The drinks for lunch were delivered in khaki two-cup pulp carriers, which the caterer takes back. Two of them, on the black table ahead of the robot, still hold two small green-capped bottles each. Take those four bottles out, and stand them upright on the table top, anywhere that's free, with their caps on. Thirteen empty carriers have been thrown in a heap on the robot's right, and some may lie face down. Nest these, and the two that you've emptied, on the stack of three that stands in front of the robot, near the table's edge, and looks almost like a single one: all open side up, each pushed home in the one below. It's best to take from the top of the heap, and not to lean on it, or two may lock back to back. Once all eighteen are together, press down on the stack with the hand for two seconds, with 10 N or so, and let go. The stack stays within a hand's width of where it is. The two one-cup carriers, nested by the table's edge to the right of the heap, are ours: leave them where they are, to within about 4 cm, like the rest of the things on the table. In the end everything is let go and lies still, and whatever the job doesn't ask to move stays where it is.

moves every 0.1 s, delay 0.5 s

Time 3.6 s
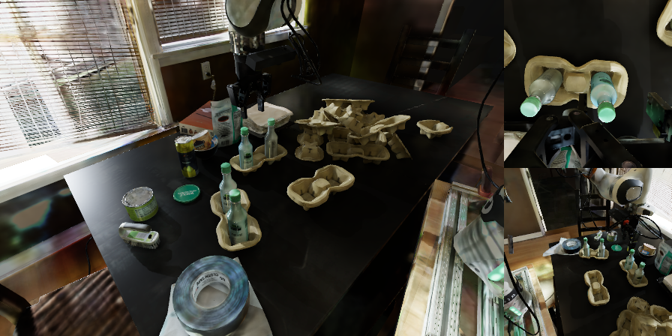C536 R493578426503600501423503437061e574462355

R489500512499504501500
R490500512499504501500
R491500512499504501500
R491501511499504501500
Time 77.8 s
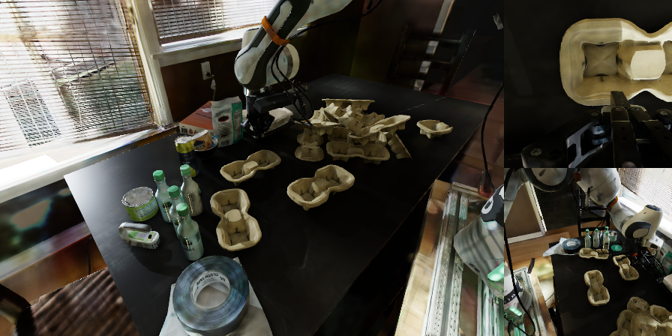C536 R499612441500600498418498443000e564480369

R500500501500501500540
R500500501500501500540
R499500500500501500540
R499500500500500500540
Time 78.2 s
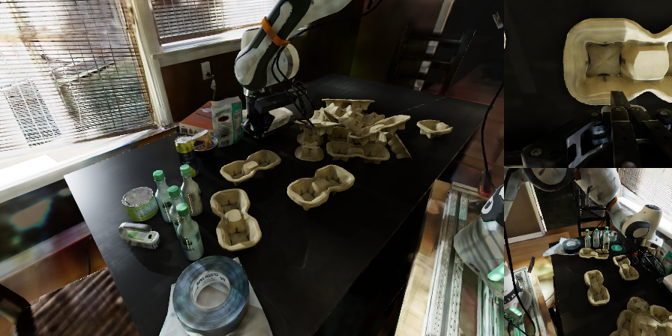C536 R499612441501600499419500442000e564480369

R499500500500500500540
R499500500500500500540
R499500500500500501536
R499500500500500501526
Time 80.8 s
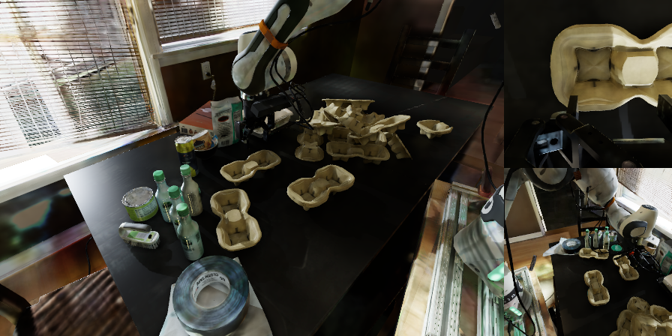C536 R495615435501600498418500442078e562481367

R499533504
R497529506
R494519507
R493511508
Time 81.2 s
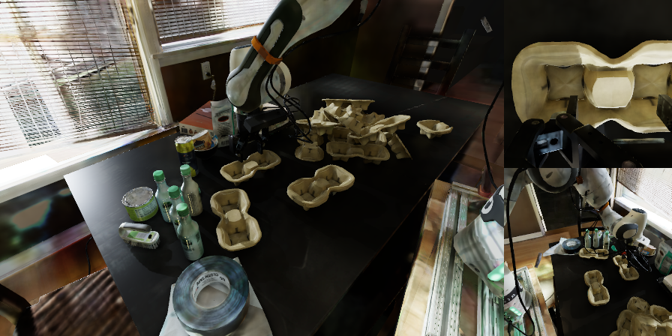C536 R492622428501600499419500442078e559483366

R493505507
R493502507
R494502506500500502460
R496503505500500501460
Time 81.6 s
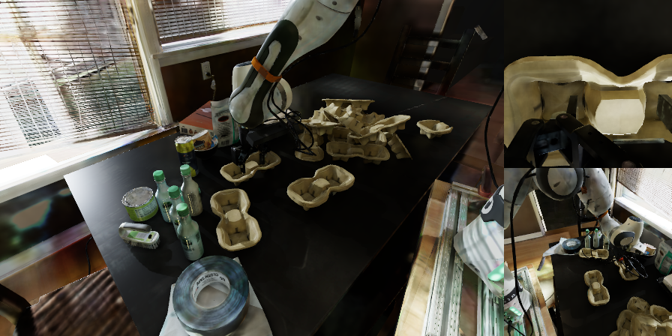C536 R493631427502600499419501442078e556488368

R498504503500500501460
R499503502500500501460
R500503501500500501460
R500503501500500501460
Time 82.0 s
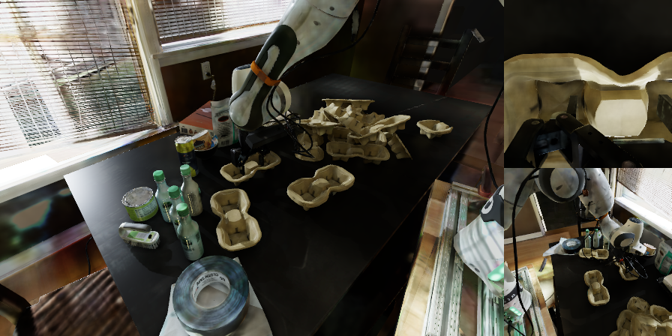C536 R492632428502600499419501442076e556489368

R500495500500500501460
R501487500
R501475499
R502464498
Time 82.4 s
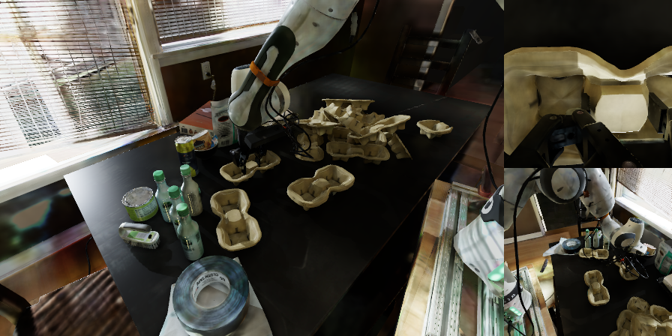C536 R491633429501600499419500442057e555490369

R503454496
R506448493
R511448489498499498490
R514449487498499497490
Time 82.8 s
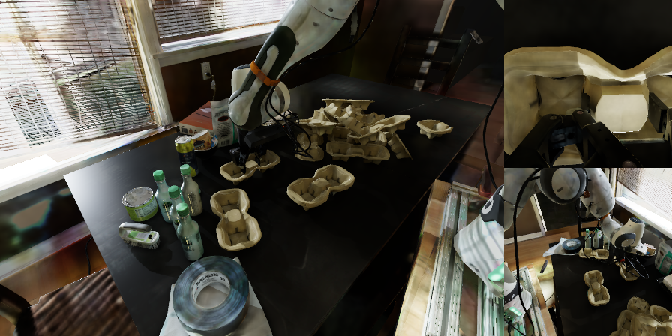C536 R491632430500600500418500442057e556490369

R516462486498499497490
R516474486498499497490
R517485487498499497490
R516490487498499497490
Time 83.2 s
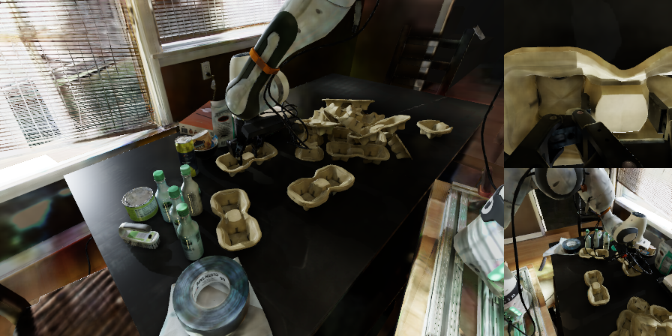C536 R488622432498600501418499442057e558485367

R515492488498499497490
R514490489498499497490
R512490491
R508490494
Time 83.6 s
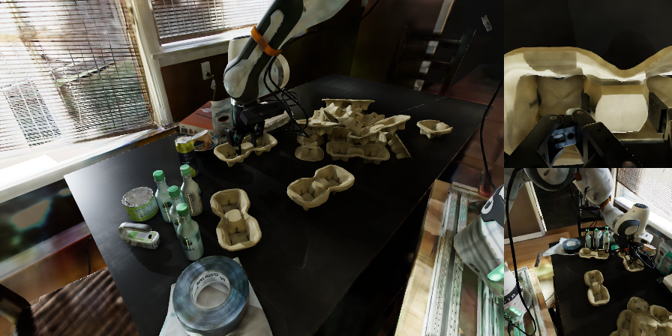C536 R488615432498600501418499442057e560481366

R505494497
R503498499
hold
R499503501
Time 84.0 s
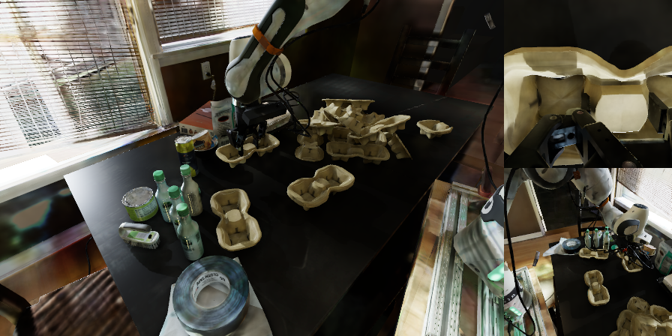C536 R490614430499600499418499442057e561479365

R498503501
R497502502
R497502502
R497502502
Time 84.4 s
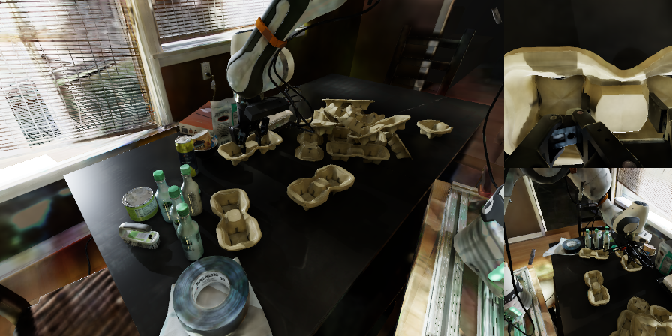C536 R492612428500600499419499442057e562477364

R497502503
R497502503
R498502503
R497502502
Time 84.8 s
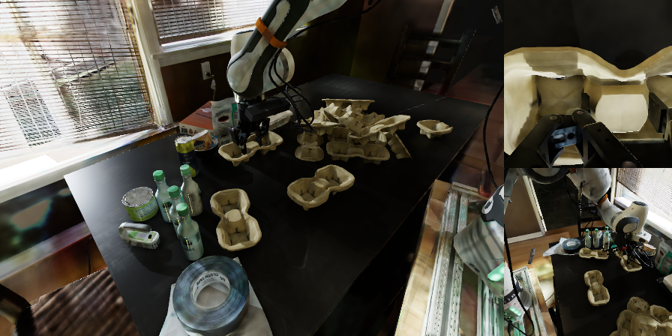C536 R493612428501600499419500442057e562477364

R497502502
R497502502
R497502502
R498501501
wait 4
R509499494
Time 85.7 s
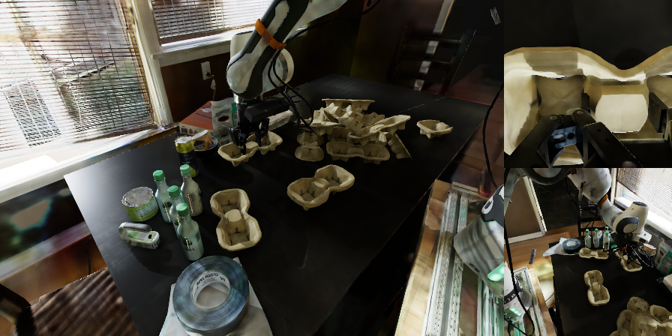C536 R492612429501600499419500442057e562477364

R519498489
R531497481
R542494475500501500490
R550490470
R541487475
R542485473
R544485472499500501490
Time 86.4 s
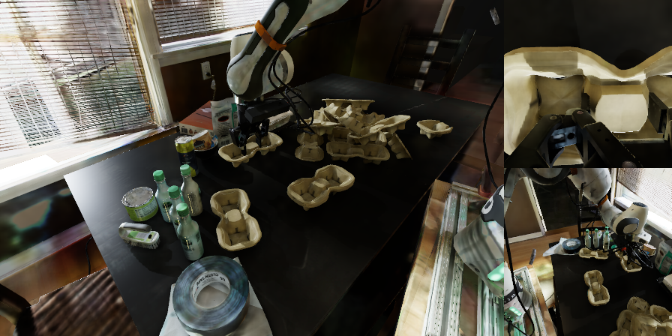C536 R493613428501600499419500442057e562477364

R549487469
R543488474
R544488473
R545487471500501502490
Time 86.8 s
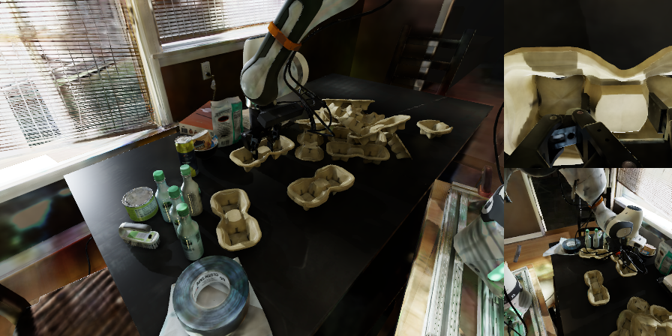C536 R504614422502600499418501443057e566471361

R549487469
R542488473
R543488472
R545487471500501502490
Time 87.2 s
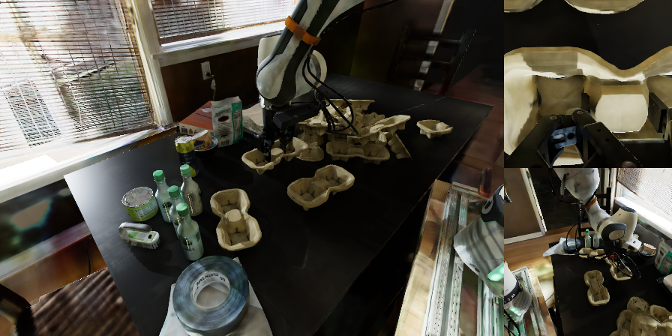C536 R514612417503600498418501443057e571466358

R549488469
R541488474
R541492473500501501490
R542497472
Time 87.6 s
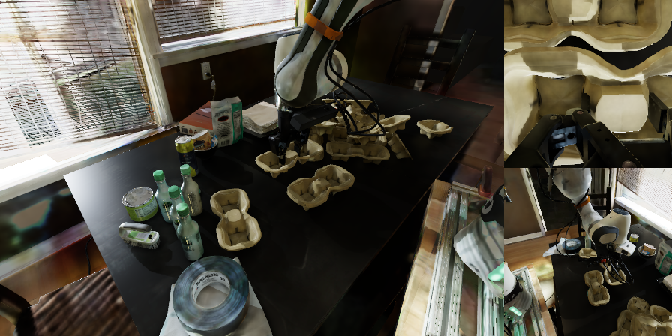C536 R525611411503600498417501444057e577461354

R534498477
R527510483
R519519488
R513524492
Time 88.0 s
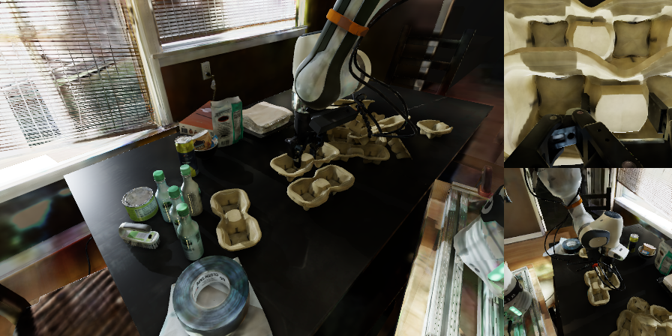C536 R535611405503600497417501445057e582457351

R509528493
R506527494
R504525495
R503517496
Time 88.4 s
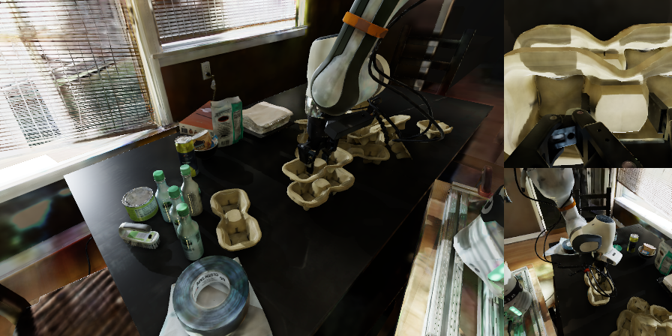C536 R543613400503600497417501445057e583456351

R502514498
R501512499
R500512500
R500509499
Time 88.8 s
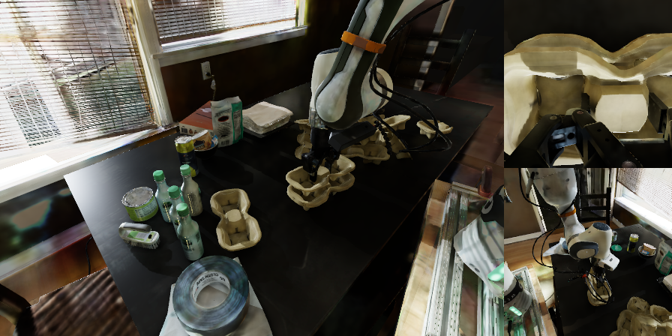C536 R545621399504600498417502444057e580459354

R501509499
R501509499
R501510499
R501510499
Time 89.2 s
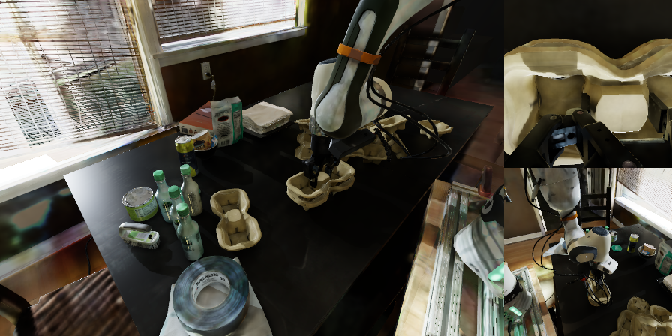C536 R545624398504600498417502444057e577461357

R501508499
R500505499
R500504499499501502518
R500504499499501502518
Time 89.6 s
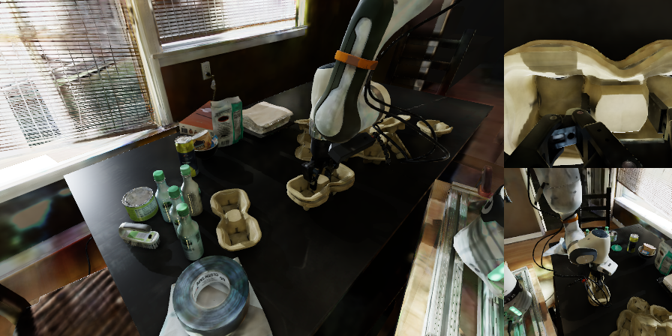C536 R545627398504600498417502444057e576463358

R501504499499501502518
R501503499499501502511
R501502499
hold
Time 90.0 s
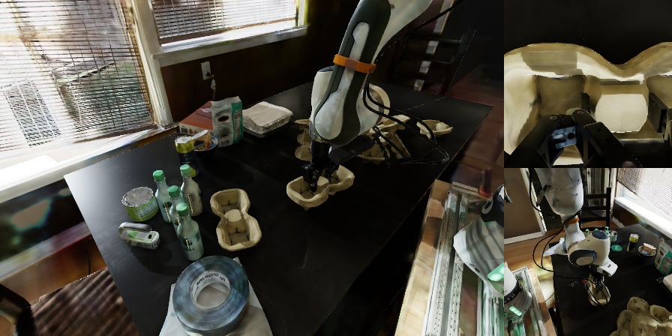C536 R545628398503600498417501444056e575464359

hold
hold
hold
hold
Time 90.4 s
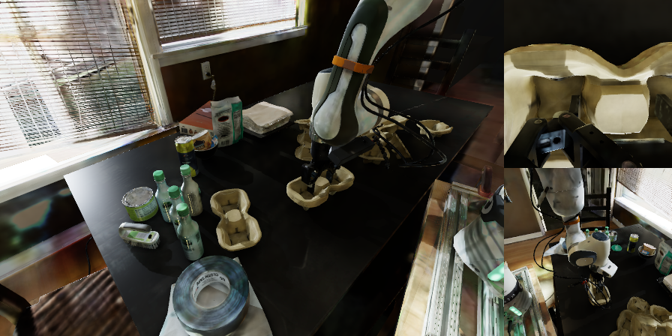C536 R545629398502600497417500444075e576464360

hold
hold
hold
hold
